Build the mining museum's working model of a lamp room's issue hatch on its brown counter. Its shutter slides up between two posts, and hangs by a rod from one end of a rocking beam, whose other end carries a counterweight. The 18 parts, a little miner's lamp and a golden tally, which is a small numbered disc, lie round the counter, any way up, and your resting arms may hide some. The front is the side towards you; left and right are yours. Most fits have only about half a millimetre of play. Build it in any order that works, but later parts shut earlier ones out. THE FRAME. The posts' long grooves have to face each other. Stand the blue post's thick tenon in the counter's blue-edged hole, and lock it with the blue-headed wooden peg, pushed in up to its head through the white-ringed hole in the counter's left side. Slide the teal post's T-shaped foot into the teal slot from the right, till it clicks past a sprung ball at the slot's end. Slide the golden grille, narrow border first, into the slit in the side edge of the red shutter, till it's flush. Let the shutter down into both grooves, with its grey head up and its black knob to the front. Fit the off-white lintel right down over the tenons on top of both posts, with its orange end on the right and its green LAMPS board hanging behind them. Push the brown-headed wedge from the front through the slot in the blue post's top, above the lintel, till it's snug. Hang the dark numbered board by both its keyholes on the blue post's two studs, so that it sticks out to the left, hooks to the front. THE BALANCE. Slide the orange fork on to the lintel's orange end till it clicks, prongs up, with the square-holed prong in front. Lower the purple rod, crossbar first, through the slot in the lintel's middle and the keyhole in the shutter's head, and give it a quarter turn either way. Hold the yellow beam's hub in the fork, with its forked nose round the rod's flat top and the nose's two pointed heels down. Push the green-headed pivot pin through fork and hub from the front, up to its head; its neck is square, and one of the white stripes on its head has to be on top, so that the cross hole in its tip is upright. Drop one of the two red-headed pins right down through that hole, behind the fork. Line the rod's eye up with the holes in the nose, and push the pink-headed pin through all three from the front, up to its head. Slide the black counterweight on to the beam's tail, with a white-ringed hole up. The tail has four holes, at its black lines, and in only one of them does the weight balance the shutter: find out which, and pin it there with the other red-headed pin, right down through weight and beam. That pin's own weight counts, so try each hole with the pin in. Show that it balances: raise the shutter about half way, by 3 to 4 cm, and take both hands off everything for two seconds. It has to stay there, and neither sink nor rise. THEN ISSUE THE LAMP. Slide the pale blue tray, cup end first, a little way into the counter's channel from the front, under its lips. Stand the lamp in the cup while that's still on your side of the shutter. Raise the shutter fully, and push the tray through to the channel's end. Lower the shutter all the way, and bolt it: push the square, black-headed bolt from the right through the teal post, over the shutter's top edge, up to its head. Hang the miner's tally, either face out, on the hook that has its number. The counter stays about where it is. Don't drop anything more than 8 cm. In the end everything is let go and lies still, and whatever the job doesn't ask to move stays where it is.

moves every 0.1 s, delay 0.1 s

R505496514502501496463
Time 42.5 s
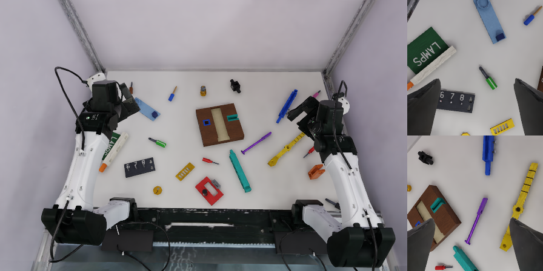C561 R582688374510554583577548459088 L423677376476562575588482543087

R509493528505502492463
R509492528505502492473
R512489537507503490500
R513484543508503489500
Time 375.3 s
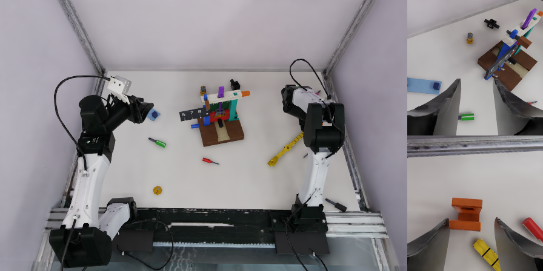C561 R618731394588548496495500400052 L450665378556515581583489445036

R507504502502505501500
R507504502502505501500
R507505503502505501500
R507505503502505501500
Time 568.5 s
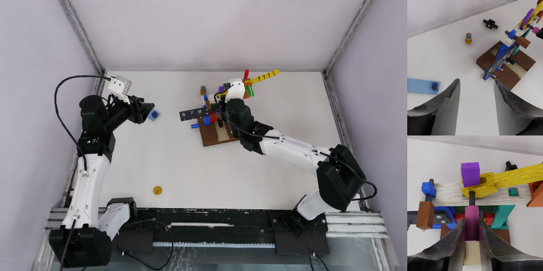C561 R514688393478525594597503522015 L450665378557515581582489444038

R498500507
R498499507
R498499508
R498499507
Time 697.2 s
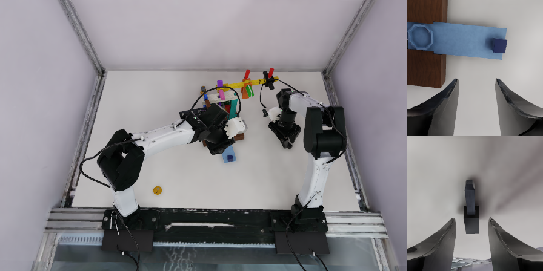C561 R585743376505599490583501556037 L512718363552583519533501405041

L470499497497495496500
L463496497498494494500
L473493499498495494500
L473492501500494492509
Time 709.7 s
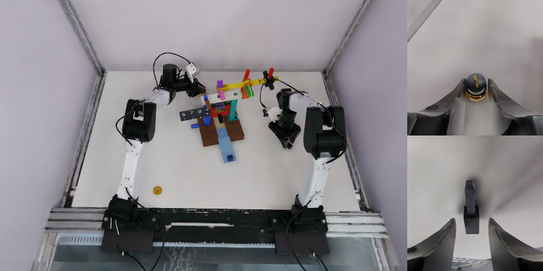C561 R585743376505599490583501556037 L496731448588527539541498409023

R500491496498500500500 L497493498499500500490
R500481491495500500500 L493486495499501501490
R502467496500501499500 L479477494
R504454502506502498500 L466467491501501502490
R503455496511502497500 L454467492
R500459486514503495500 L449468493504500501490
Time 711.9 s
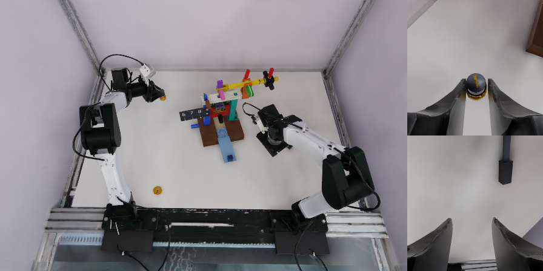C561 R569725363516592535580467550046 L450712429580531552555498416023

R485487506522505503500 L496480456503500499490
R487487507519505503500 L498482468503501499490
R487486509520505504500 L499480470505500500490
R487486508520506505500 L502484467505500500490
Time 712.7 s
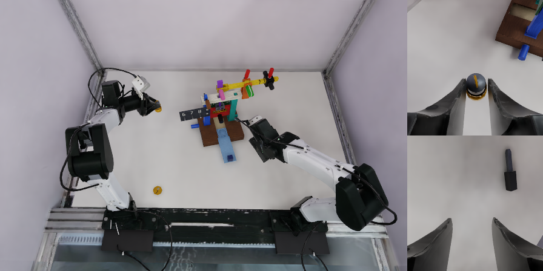C561 R560723360511582556583461541046 L449705407578530554557499418023

R484484505521506510500 L501503459500495500490
R480483503523505512500 L504505458500492501490
R480482504523506514500 L506504462501491502490
R482482505522507514500 L506508467501490502490
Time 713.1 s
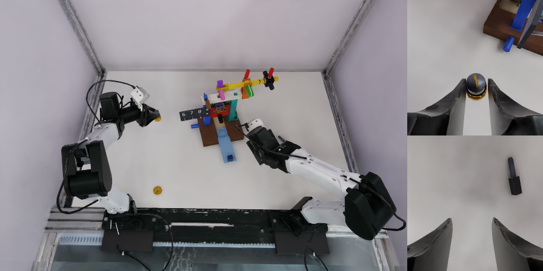C561 R556722358506574567586462535046 L449706394575531558561500421023

R481481504522507517500 L511515470499487503490
R479480503522507519500 L517520472499484503490
R482482503520507518500 L516519479499485503490
R483482503518507518500 L521515487500486501490
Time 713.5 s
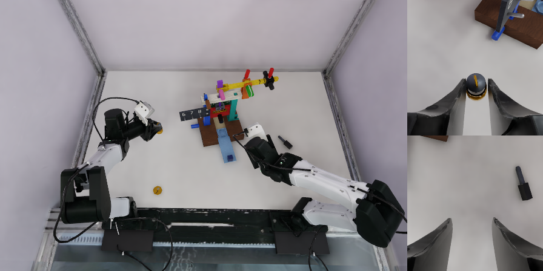C561 R549720355496563578590469529046 L455712380567535566570501428023

R484483503517507518500 L525509496501486500490
R483485500516506518500 L534509497501486500490
R487485502514506515500 L526506499501488499490
R487485502513506516500 L525499504503488498490
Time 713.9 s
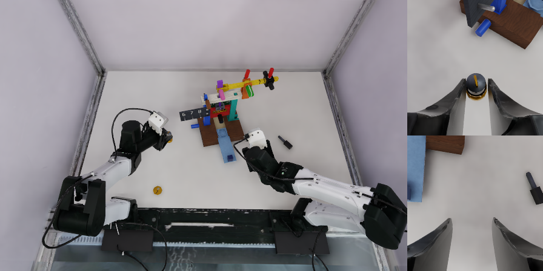C561 R545719353490555583593476527046 L464716376562537569574502432023

R486485502513506517500 L526494508504487497490
R484486499513505518500 L536493506504488496490
R486486500512504517500 L534497504503491496490
R486487501511505517500 L530497504502492496490
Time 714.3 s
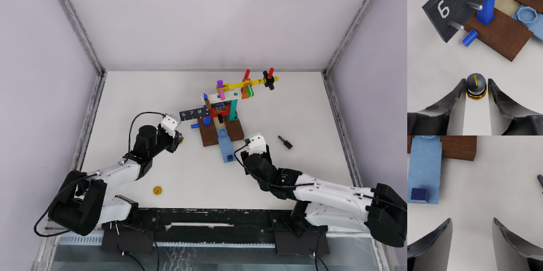C561 R540719351484547587595485526046 L476717373559536572577502436023

R485489501510505517500 L531494503503494496490
R487489502508505514500 L526492504503496496490
R486491500508504514500 L533489502504499495490
R486493500508505514500 L536487503504499495490
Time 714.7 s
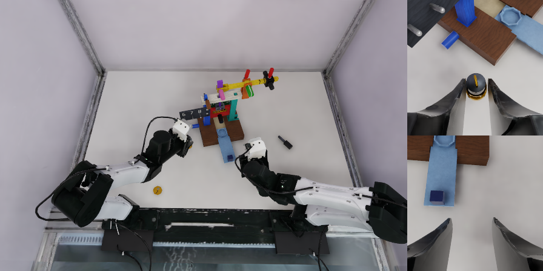C561 R537718349480542589596492526046 L483719371558537573578502437023

R489494500507505512500 L531486504504499495490
R481501501506505512500 L537485508504495494490
R474507504506506513500 L538483515505489493490
R469513504506506513500 L543483518505486492490
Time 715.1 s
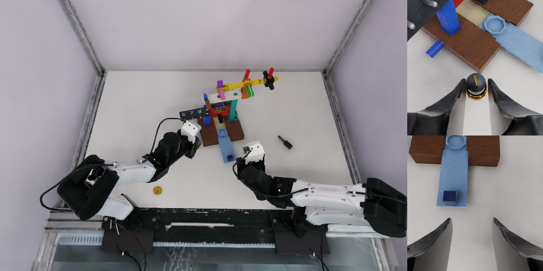C561 R531721348477538590597498525046 L493718371558536573578501438023

R474514502505504510500 L546486520505489492490
R481507503505505509500 L543489523504491493490
R487504504505505508500 L541491525504493494490
R491503503505504506500 L536492520503495495490
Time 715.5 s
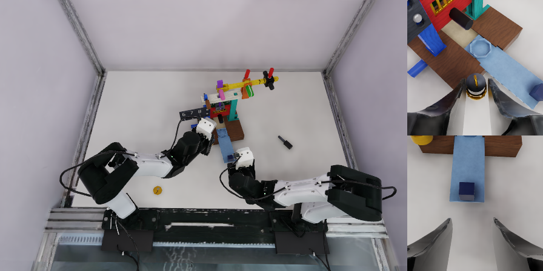C561 R526729346477538589596498526046 L505718374555534577581500442023

R494499504505504505500 L529494520504496496490
R496493505505504506500 L522496521503497496490
R498490505504505506500 L518498523503497496490
R500491505504505505500 L515498521503497496490
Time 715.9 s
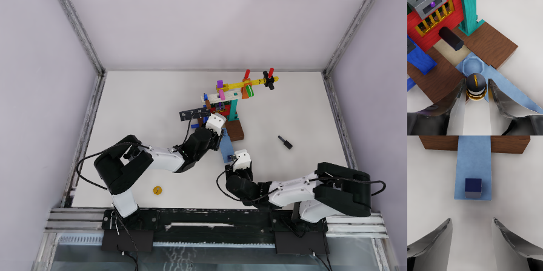C561 R524731346476538590596498526046 L513719379554533578582500443023

R500492504504504505500 L512496520503498496490
R500492504504504504500 L510495517503498496490
R500493504503503504500 L507495517503498496490
R500496503502503502500 L505495517503497497490
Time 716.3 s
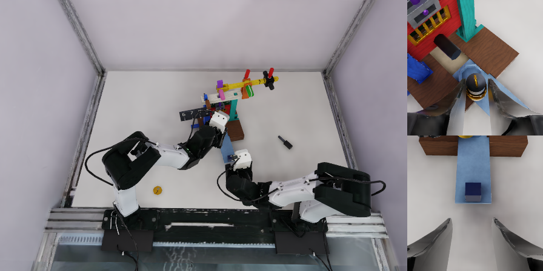C561 R524730347477535591597500524046 L515720382553532578583500444023

R500498501 L505497517503498497490
L506497517503498497490
L506496514503499497490
L506495511503499497490
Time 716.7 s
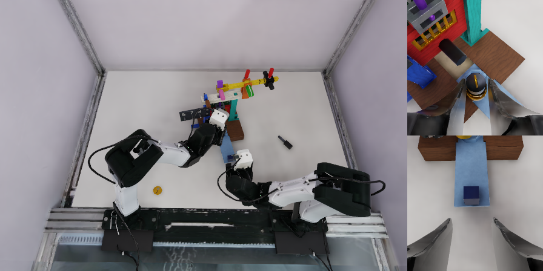C561 R524729347479533592598501522046 L515721386551532579584500446023

L507494508503500497490
L507493507503500497490
L507494507503500497490
L507494507503500497490
L506494506502500497490
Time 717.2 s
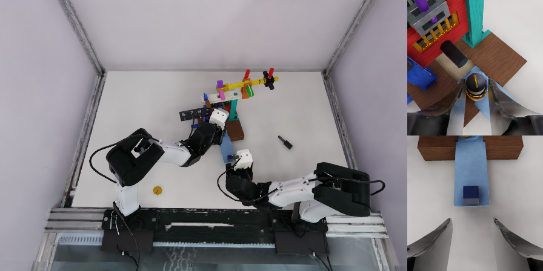C561 R524729347479533592598501522046 L515721386552531580584500446023

L504496504
L502497502
hold
hold
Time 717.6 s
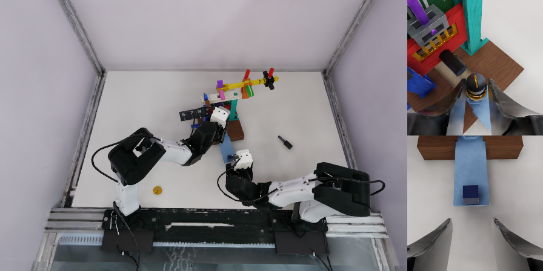C561 R524729347479533592598501522046 L517719388552529580584499446023

L499502499
L499502499
L499502499
L499502499
L499502499
L499502499
L499502499
L499502499
L499502499
L499502499
L499502499
L499502500
L499502499
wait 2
L500503500
L500504502
L500506502
L500508502
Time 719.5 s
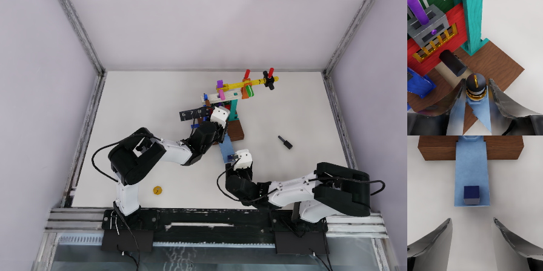C561 R524729347479533592598501522046 L517720388552529580584499446023

L500506502
L501503501
L501501501
L501501501
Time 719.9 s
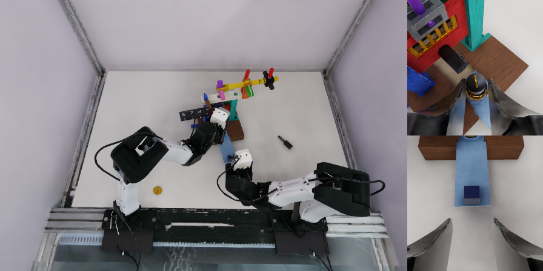C561 R524729347479533592598501522046 L516722388552530580584499446023

L501503500
L500505500
L500504500
L499503499
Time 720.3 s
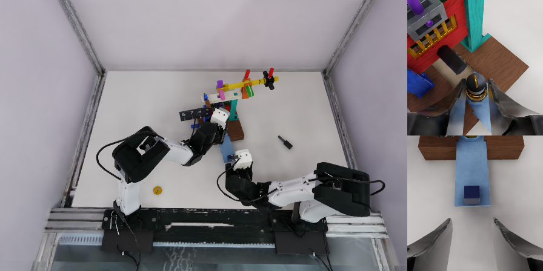C561 R524729347479533592598501522046 L517723389552530580584499446023

L499502499
hold
hold
L499502499
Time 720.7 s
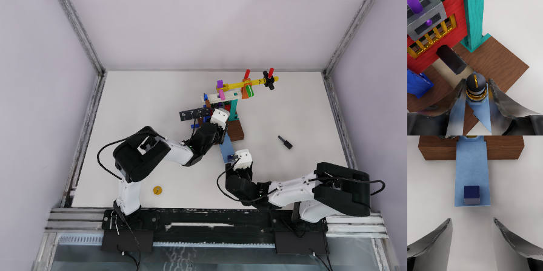C561 R524729347479533592598501522046 L517723389552529580584499446023

L499502499
hold
hold
hold
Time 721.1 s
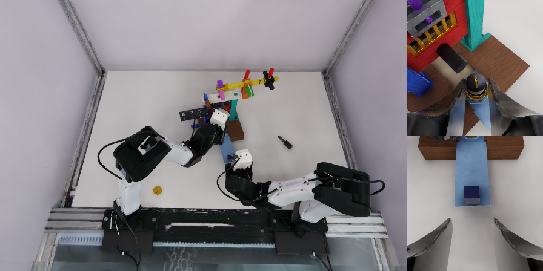C561 R524729347479533592598501522046 L516724388552529580584499446023

hold
L500500500500500500523
L500500500500500500523
L500500500500500500522
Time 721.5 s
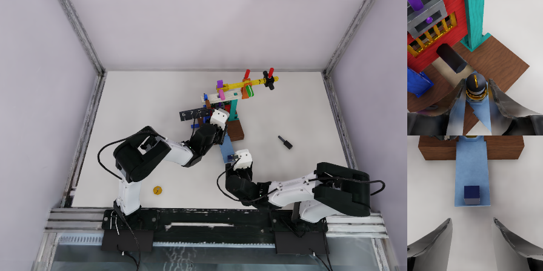C561 R524729347479533592598501522046 L517723388552528580584499446043

hold
L499502499
L499502500
L499502500
L499502500
L499502499
L499502499
L499502499
L499502499
L499502499
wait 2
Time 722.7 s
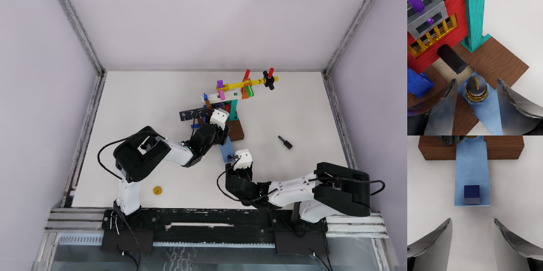C561 R524729347479533592598501522046 L516723388552528580584499446045

hold
hold
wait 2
L495499493498499502500
L489500486496498504500
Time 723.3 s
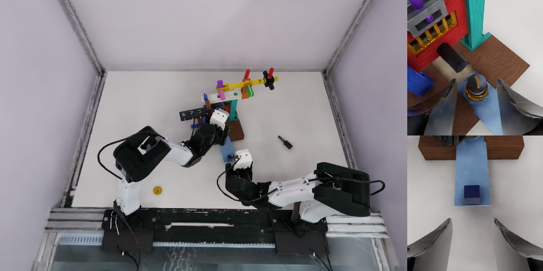C561 R524729347479533592598501522046 L516724388552529580584499446045

L481488478495496506500
L476470474496494505500
L483442479499491503500
L491428484500488501500
